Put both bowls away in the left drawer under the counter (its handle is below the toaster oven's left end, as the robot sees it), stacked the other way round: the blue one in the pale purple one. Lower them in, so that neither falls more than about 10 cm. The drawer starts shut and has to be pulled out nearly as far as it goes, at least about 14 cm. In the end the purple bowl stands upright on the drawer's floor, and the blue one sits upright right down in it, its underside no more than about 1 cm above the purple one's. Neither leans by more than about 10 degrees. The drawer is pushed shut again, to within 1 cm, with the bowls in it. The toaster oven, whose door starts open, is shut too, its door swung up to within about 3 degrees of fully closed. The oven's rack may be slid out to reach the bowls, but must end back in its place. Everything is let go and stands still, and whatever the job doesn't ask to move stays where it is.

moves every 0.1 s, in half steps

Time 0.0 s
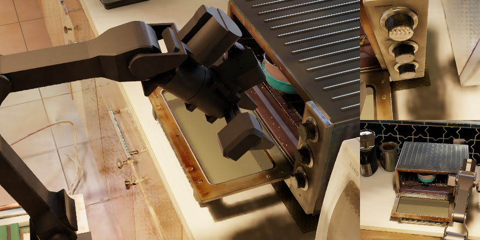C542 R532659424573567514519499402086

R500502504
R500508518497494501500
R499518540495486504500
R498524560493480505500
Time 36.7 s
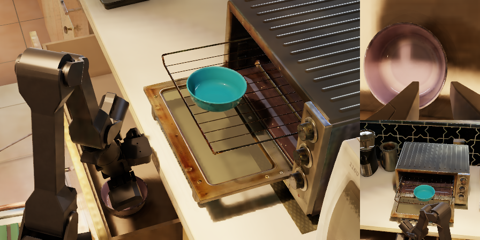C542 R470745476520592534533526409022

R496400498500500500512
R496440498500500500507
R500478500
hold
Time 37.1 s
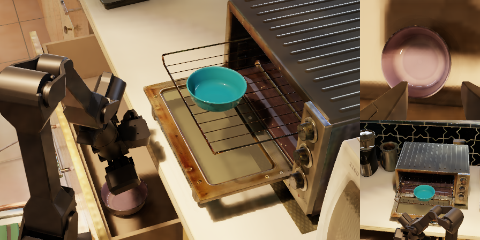C542 R470735476520592534533526409033

hold
R508458489
R514414478501502498500
R514392473499504497500
R514392473
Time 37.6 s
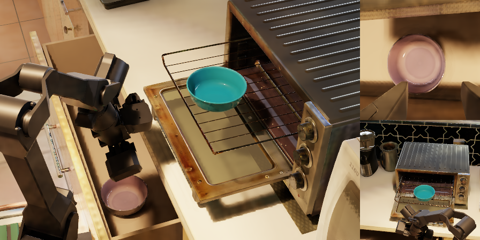C542 R472722473521592533532526409033

R519392472501504498500
R524394472
R542404477501502498500
R559412477
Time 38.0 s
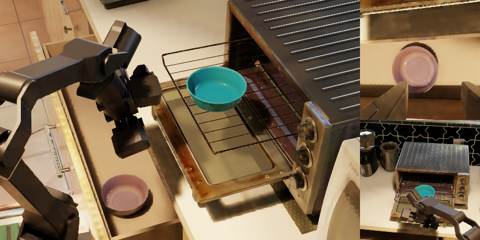C542 R479699467523592533530526408033

R576420481
R584428483498500499500
R585432484
R585432484
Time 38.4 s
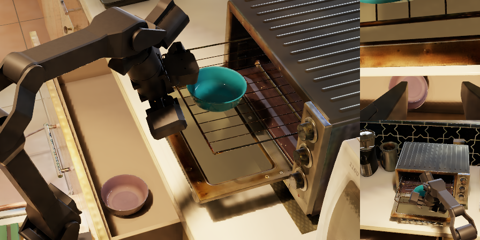C542 R495684464523592532530525408033

R586432482
R585432484
R585432484
R584432483499500497500
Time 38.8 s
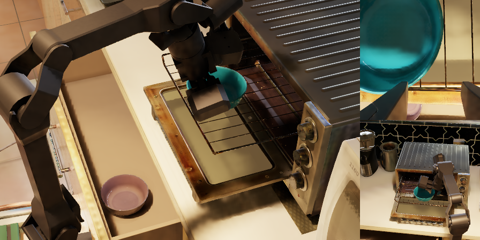C542 R513671460523592532530525408033

R550460490
R517486498
hold
hold
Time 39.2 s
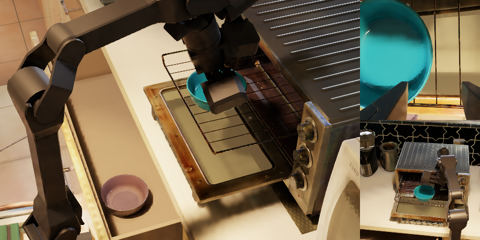C542 R517668460523592532530525408033

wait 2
R504510505
R509520509
R509524509
R511524510
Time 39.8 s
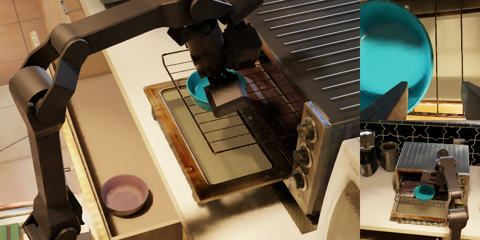C542 R518671461523592532530525408033

R511524510
R511524510
R511524510
R511524510
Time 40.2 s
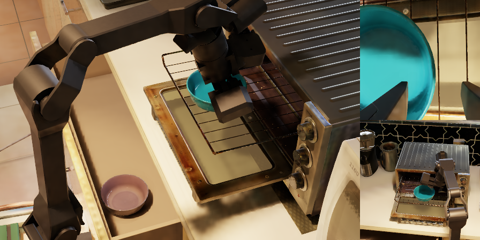C542 R520676463523592533530525408033

R505518507
R503518506
R506516505
R505520507
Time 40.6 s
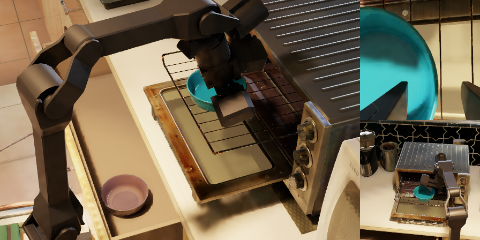C542 R522679464523592533530525408033

R505520507
R503512504501500498467
R502504501501500498467
R500500500500500500482
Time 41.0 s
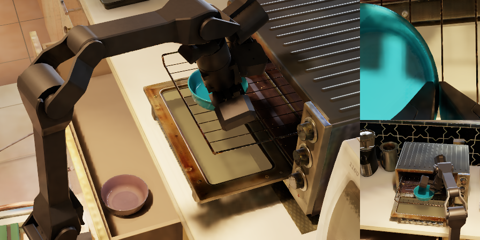C542 R522682465523591533530525408002

hold
hold
hold
R485478494499500502498
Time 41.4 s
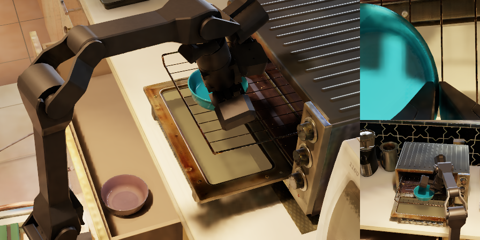C542 R522682465523592533530525408001

R471456487499498506498
R449448480
R436452476499496502498
R430454474
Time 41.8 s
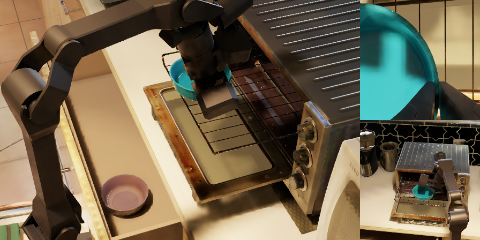C542 R512671461520592532532525408001

R431454473500496500498
R432454471
R433452474501496498498
R433452474
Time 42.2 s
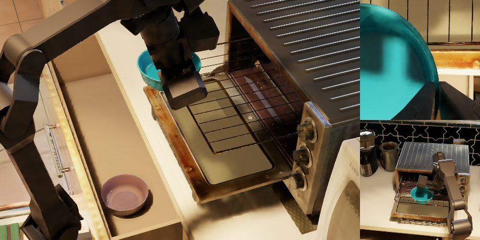C542 R498662456520592533534525409001

R431454473500496500498
R459472483
R487490495
hold
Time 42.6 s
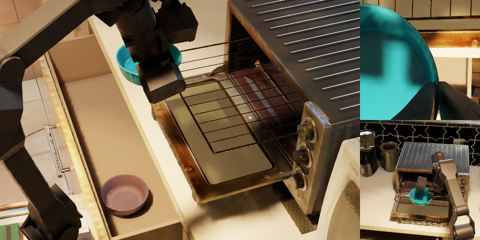C542 R491657453520592533535525410001

hold
hold
R500504504
R501520516
R499542531
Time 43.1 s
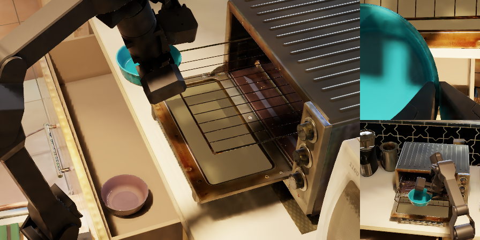C542 R491660455520592533535525410001

R496562547498502504498
R488578557
R478596563
R465610563
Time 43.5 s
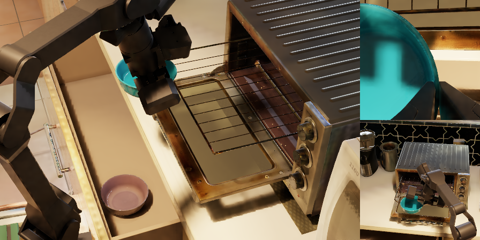C542 R489674465519593532534525409001

R451618558501502503498
R439622547
R433622533502502501498
R432616518
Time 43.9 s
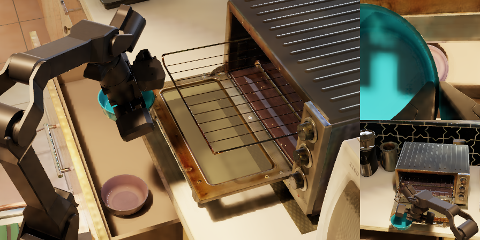C542 R475701475519593532534525409001

R434604506504500500498
R441588496
R449574489
R464554488503500499498
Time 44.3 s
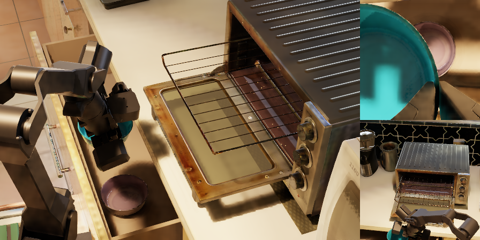C542 R464717474519592534534527410001

R478532491
R493512496
hold
hold
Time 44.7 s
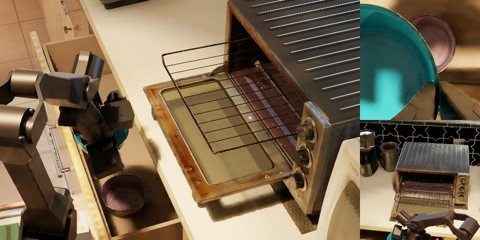C542 R463720473520592535533527410001

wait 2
R504510502
R510520507
R511526510
R511526510
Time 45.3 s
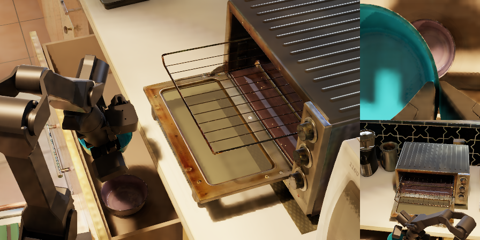C542 R464723474520591535533527410001

R511526510
R511528510
R509528509
R508528506
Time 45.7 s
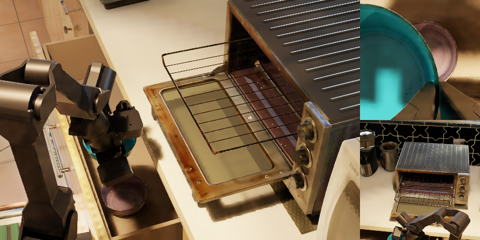C542 R466729476520592535533527410001

R508528506498500499498
R507528508
R505528507
R506526505
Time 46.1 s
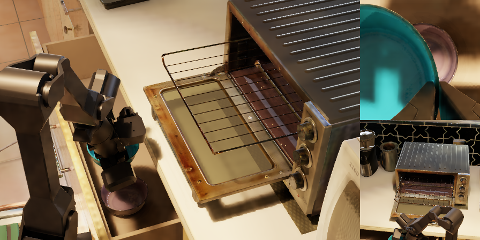C542 R468735477520592534533527409001

R505528503
R503530504
R502532501
R502532501
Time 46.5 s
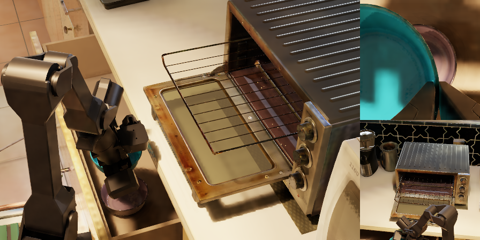C542 R469741478521592534533526409001

R499530502
R501528503
R502530501
R502530501
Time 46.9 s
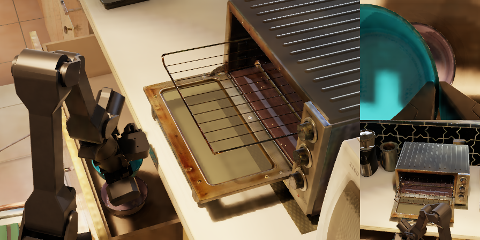C542 R469747478521592534533526409001

R503530499
R502530501
R504530502
R504530502
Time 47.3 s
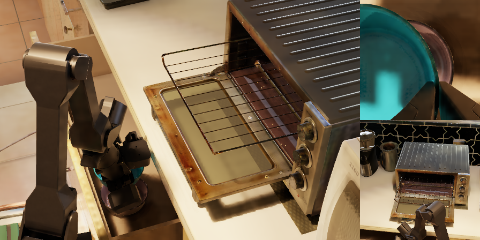C542 R470753478521592534533526409001

R503530504
R501530503
R503530504
R503528504
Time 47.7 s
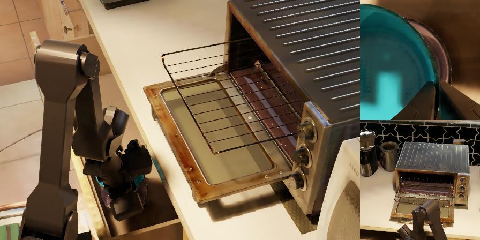C542 R470759478521592534533526409001

R503528504
R503522504
R502522501
R502526501
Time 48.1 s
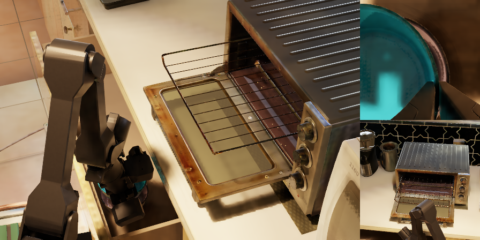C542 R471764479521592534533526409001

R501530503
R501522503
R500522504
R499526502
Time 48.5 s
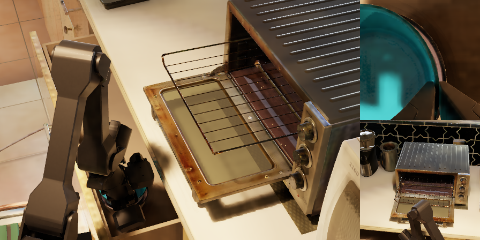C542 R471769479521592534533526409001

R499522502
R499516502
R501514503
R501508503
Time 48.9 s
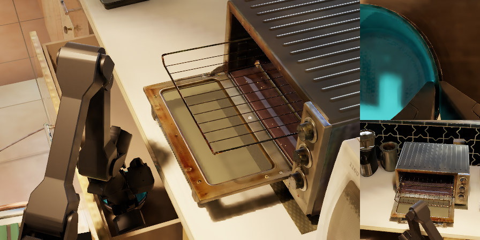C542 R471772479521592534533526409001

hold
R499500502500500500518
R499500502500500500518
R499500502500500500515
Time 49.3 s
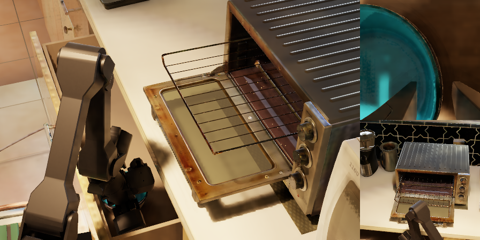C542 R471772479521592534533526409021

hold
hold
hold
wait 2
R501480498
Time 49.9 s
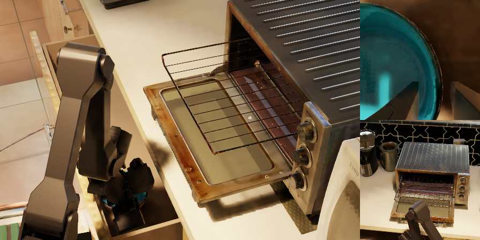C542 R471772479520592534533526409019

R501460498
R498432499
R495414497
R493406492
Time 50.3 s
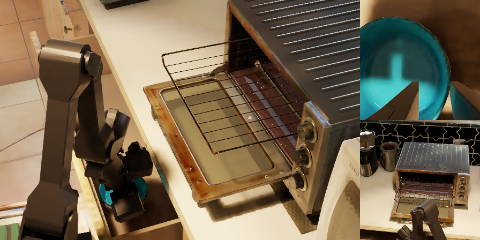C542 R470758479520592534533526409019

R490406493
R473416483502502496500
R456422477505504491500
R437436469505504487491
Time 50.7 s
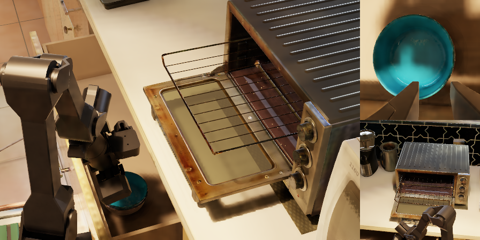C542 R464741476524590535533527410016

R430446466503506486491
R425450463504504488495
R426450464504504493500
R427450462497502501491
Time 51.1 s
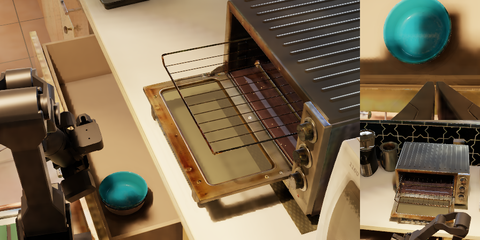C542 R449730469532588536533526409001

R426448464493500505500
R457468479495500504500
R485490494
hold
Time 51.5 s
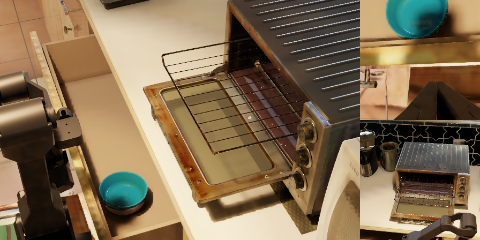C542 R442725465530589534532524408000

hold
hold
R503512499
R503524499
R503530499
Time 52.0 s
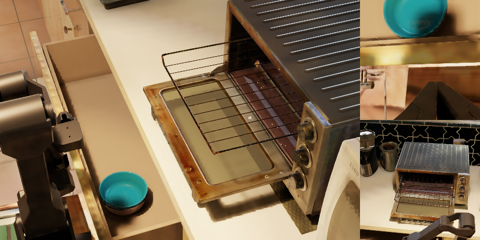C542 R442728465530589534532524408000

R499530502
R499522502
R500522500
R502526501
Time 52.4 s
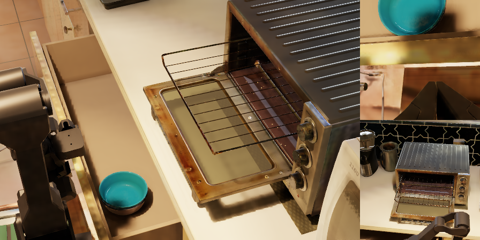C542 R442732465530589534532524408000

R502530501502498501500
R502530501
R500524500
R502524501
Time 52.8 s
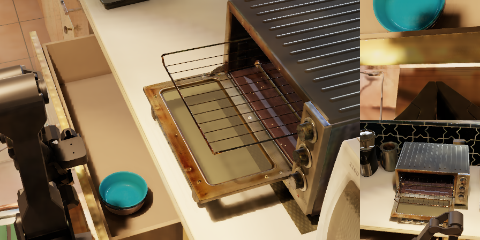C542 R442738466530589535533525409000

R504526500
R505528503
R504520502
R509510505
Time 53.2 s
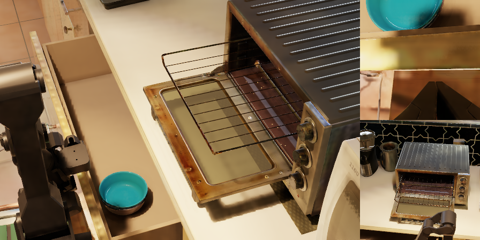C542 R444743466530589535533525409000

R515506506501500498500
R518504505
R515502506501500498500
R523500508502502496500
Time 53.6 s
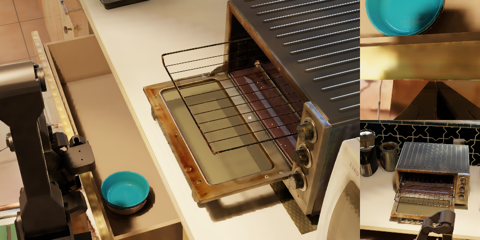C542 R446744467529589536533525409000

R528500510503502495500
R520500506
R520500506500502496500
R525500509501502494500
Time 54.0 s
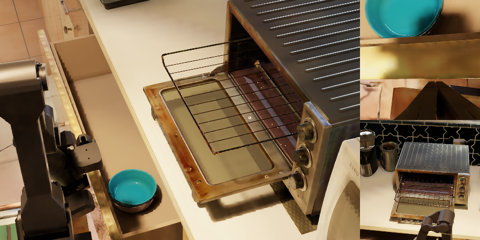C542 R450744468532587536533525409000

R528500510
R530500511503502495500
R519500508
R519498508502502496500
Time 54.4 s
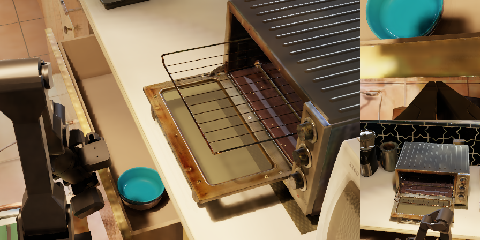C542 R455744470535586537533526409000

R524498510500502496500
R528500510501500494500
R530498511503502495500
R524498510
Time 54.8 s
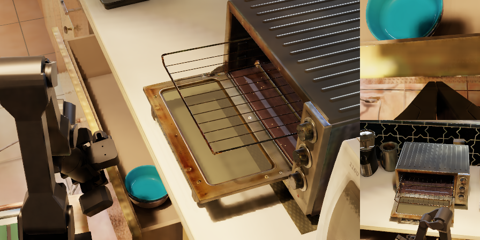C542 R460744472538585537533525409000

R524498510502502496500
R528500510501502494500
R530500511501500494500
R532498512503502495500
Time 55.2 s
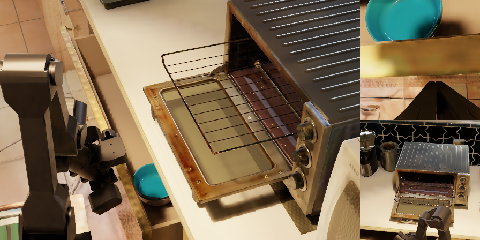C542 R465744474540583538533525409000

R525498509
R524498510503502495500
R526500511501500494500
R529500513501500494500
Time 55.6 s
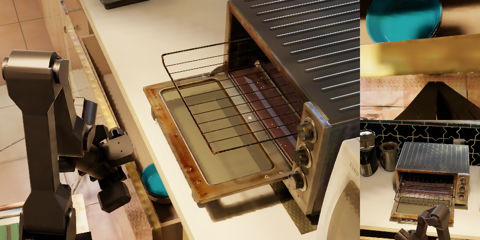C542 R470744475543582538533525409000

R532498512503502495500
R525498509
R524498510502502496500
R527498512503502495500
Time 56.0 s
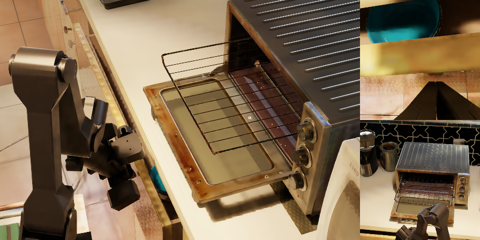C542 R475744477545580539533525409000

R530498511503502495500
R531498514503502495500
R524498510
R524498510503502495500
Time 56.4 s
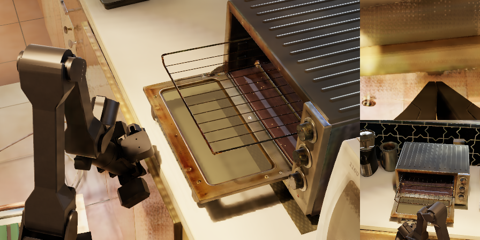C542 R480744479548578539533525409000

R528498510503502495500
R520500508
R517498507
R512498504499500497500
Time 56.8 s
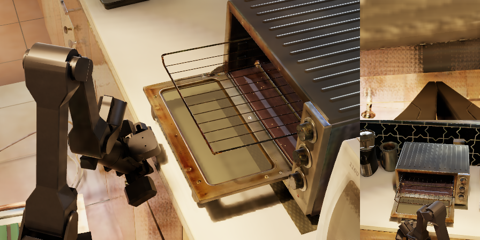C542 R484744481550577540533525409000

R507498504
R504500502
R482488495
R464472488502500501500
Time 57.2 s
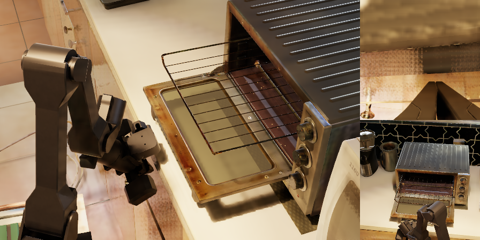C542 R484744481551577539534525409000

R454460480501496503514
R457452479498492504507
R466438480492484498516
R473426479488478493507
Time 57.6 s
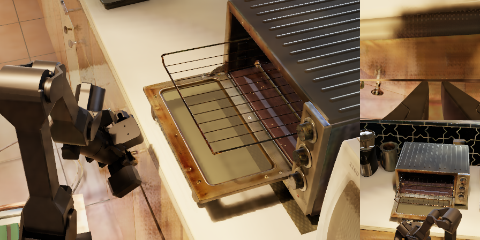C542 R475734477548578541538524411008

R477420479484476492523
R479418480484476492512
R488450489491486495508
R496482495
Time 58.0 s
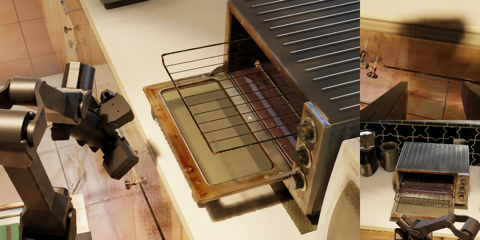C542 R471719473545580540553512416033

hold
hold
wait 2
R512490490494490490500
R524480481487480482500
